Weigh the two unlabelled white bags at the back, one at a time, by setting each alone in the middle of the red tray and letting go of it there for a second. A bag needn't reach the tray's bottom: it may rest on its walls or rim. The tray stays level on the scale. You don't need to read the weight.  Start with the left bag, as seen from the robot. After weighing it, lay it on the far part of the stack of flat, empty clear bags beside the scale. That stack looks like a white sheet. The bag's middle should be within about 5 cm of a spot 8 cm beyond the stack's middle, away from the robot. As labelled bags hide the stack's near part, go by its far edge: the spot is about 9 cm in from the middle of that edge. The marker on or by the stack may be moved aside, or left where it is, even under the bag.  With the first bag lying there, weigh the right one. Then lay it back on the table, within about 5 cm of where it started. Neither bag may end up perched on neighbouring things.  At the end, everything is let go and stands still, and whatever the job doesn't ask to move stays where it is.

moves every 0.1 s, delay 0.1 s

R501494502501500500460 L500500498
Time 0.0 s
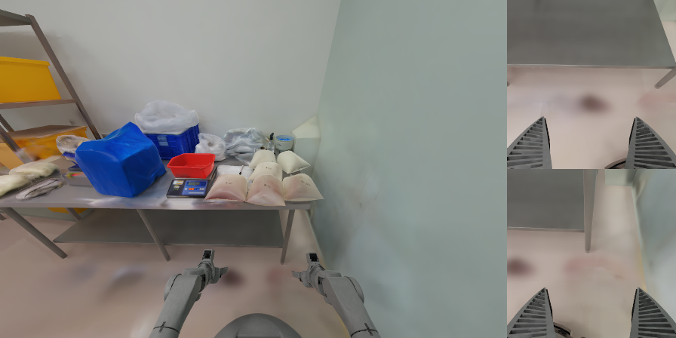C530 R569716346503588548600496500119e556609230 L450715348499586551600501500119e440609229 E500530

R503488504503501500460 L500500497
R504486503503501500460 L500499496
R504487503503502500476 L500499496
R504486504504502500484 L500500495
R504486503504502500500 L500500495
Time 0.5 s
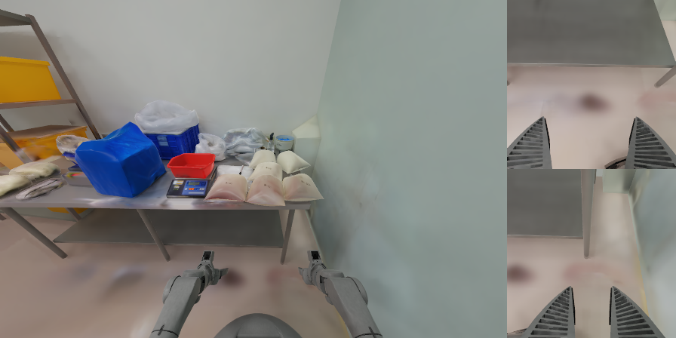C530 R570710348504585553600496498049e556608227 L450715346499586551600501500119e441609227 E500530

R505485504504502499500 L500499496
R504489503 L500499498
R504489504503501500500 L500499497
R505487504503501500500 L500499497
R504485505504501500500 L500499496
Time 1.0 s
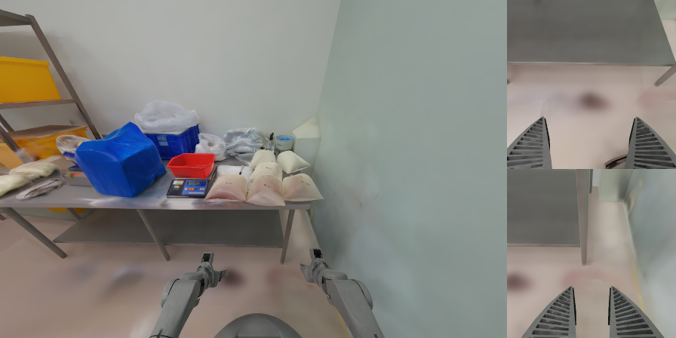C530 R572704350506582557600496496049e555608224 L450715344499586551600501500119e441608226 E500530

R503485504504501500500 L500499496
R504485504504502500500 L500499496
R505485505503502500500 L500499496
R504485505504502500500 L500499496
R503489503 L500499497
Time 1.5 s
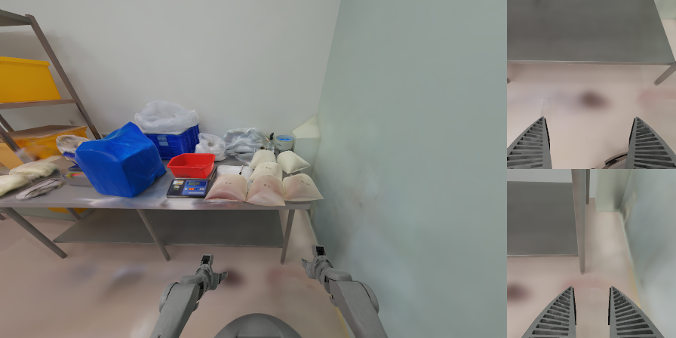C530 R573697352507579562600496494049e554607222 L450715342499586551600501500119e441608223 E500530

R503489502503501500500 L500499498
R505486504503501500500 L500499497
R505485504503502500500 L500499496
R504485504504502500500 L500500496
R504486503504502500500 L500499496
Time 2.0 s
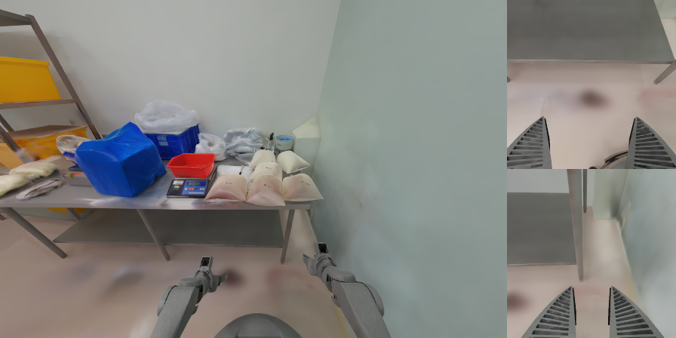C530 R574691354508575565600496492049e554606220 L450715340499586551600501500119e441607222 E500530

R505485504504501500500 L500499496
R505484505504501500500 L500499496
R504488504 L500499498
R503488504503501500500 L500499498
R504487504503502500500 L500499497
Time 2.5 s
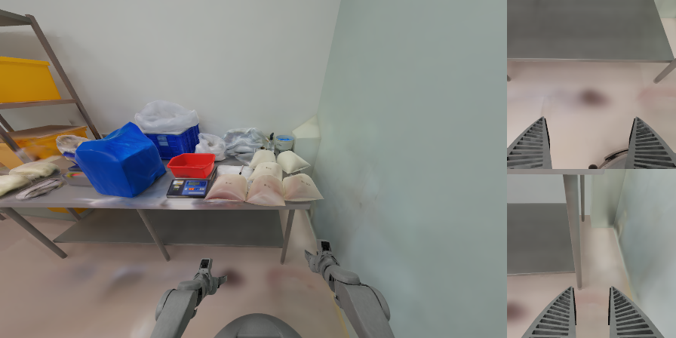C530 R575685356509572569599497490049e553606217 L450715338499586551600501500119e441607220 E500530

R505485504504502499500 L500499496
R505484505504502499500 L500499496
R504484504504502500500 L500499496
R504484505504501500500 L500499496
R505485504504501499500 L500499496
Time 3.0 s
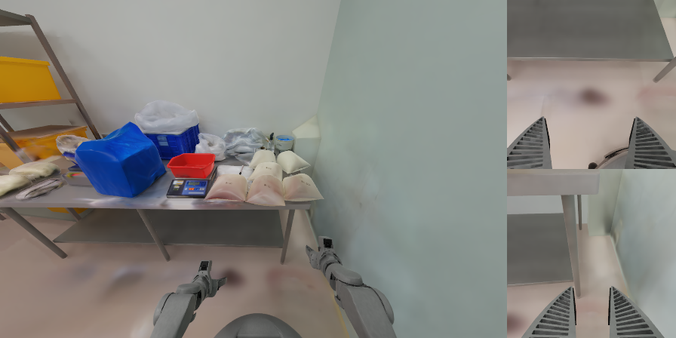C530 R577678358511567573599497487049e552605216 L450715336499586551600501500119e441607218 E500530

R504488504 L500500497
R504488503503501500500 L500500497
R505486504503502500500 L500499497
R505485504503502500500 L500499496
R505484505504502500500 L500499496
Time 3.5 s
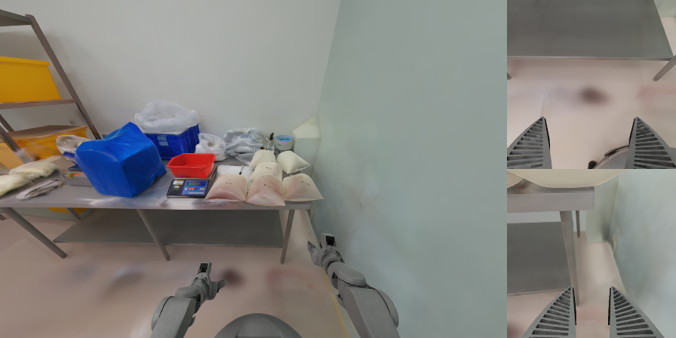C530 R578671361513564576599497485049e551604215 L450715334499586551600501500119e441606216 E500530

R505485504504502500500 L500499496
R505485504504502499500e504499496 L500499497
R505484504504501499500e505500496 L500499496
R502488504 L500499497
R502488504503501500500 L500499497
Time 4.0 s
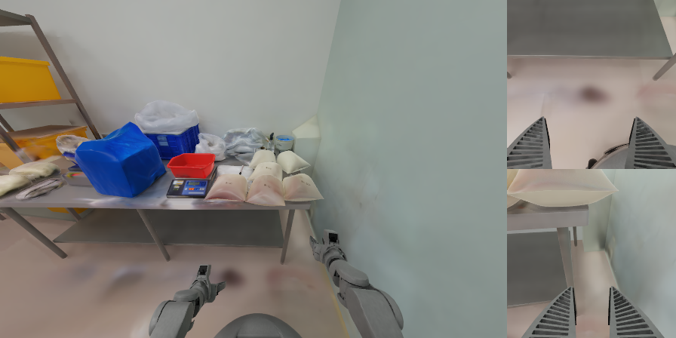C530 R580665362515559579599498483049e551604213 L450715332499586551600501500119e441605214 E500530

R504486504503501500500 L500499497
R505484505504502500500 L500499497
R505484504504502500500 L500499496
R504484504504502500500 L500499496
R505484504504501500500 L500499496
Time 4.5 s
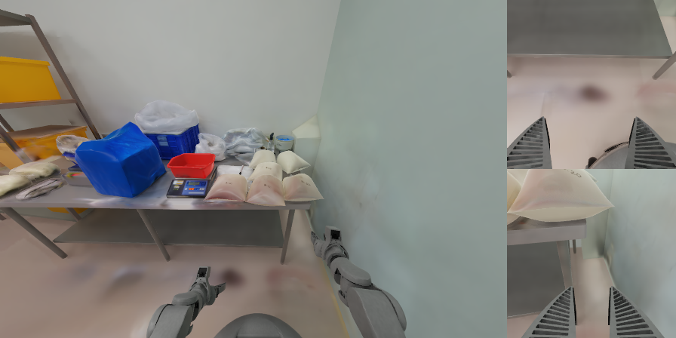C530 R582658365517555582598499481049e551604213 L450715330499586551600501500119e441605212 E500530

R505484505504501500500e505500497 L500499496
R504488504503501500500 L500499497
R504487503503501499500 L500499497
R503485504503501499500 L500499497
R503484505504501500500 L500499497
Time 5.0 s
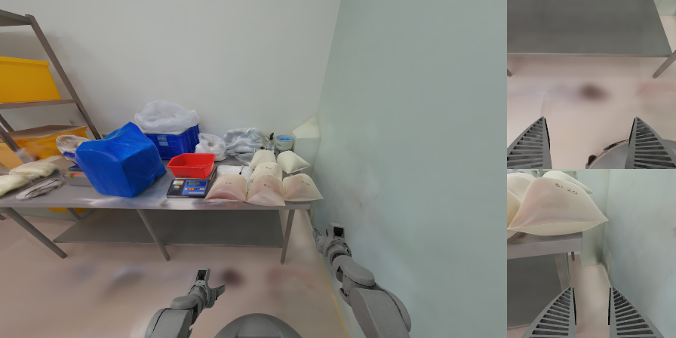C530 R584652366518551584598499479049e551604212 L450715328499586551600501500119e441604211 E500530

R502484505504501500500 L500499497
R503483505504502500500 L500499496
R504484504504502500500 L499499496
R503483505504501500500 L499499496
R502487504503501499500 L500499497
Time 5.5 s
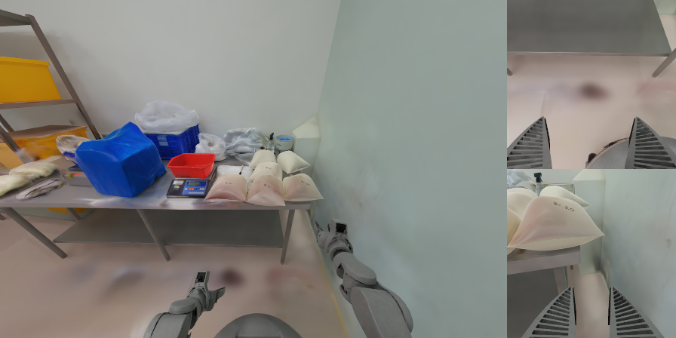C530 R585645369520546587597501477049e551603212 L450715326499586551600501500119e441603209 E500530

R505488503
R507486503502502500500e505502502
R509485503501503500500
R510486503
R509486504501502499500
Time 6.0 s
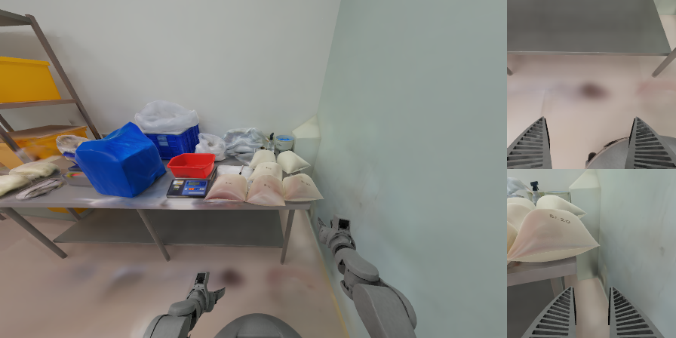C530 R588639370523544587597501474049e551604213 L450715325499586551600501500119e441603208 E500530

R509486504501503499500
R509486503
R506489503
R507489502501502500500
R507488503501503500500
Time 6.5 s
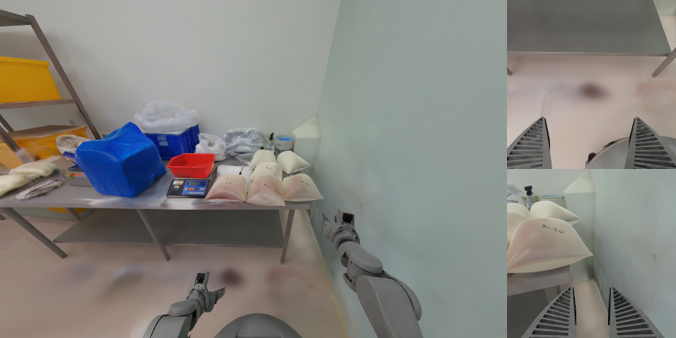C530 R591634371526542587596500471049e551605216 L450715325499586551600501500119e441603208 E500530

R509486503501503500500
R510486503e505503508
R511486503501503499500e506504508
R509486503501503499500
R506486504
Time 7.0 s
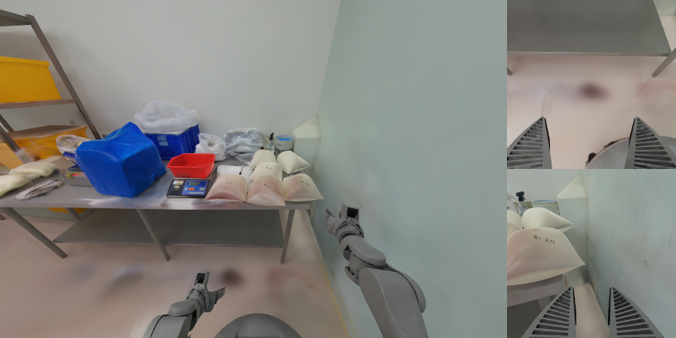C530 R596627373531541586594500466049e552606220 L450715325499586551600501500119e441603208 E500530

R505489503500501500500
R507489503501502500500
R508487503501503500500
R510486502
R510486503501502499500
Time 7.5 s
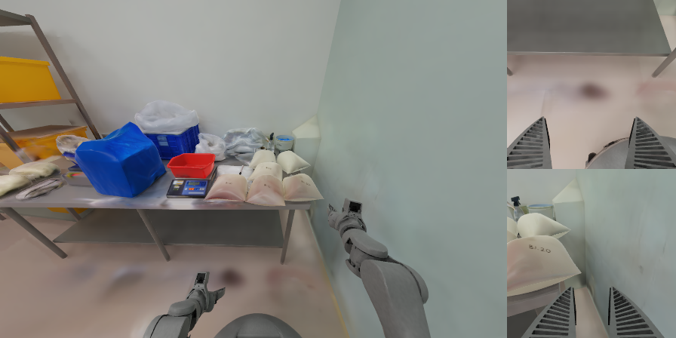C530 R599622374533541585593500464049e551607224 L450715325499586551600501500119e441603208 E500530

R509486503501502500500
R509486503501503500500
R509485503501503500500
R506489502e505502509
R508489502500502499500e506503509
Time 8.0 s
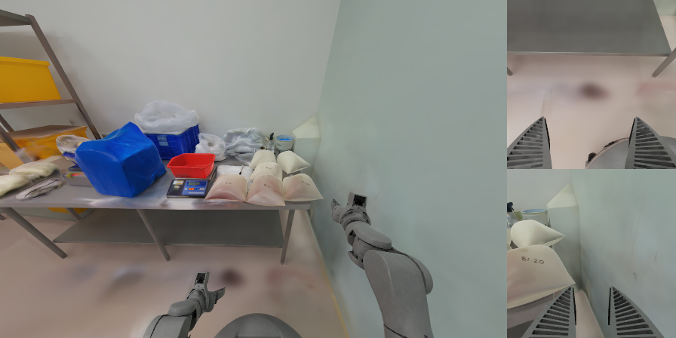C530 R602616376536539585592501460049e551608229 L450715325499586551600501500119e441603208 E500530

R509487502500502499500
R509485503501502500500
R509486503501503500500
R509486503
R509485503501502499500
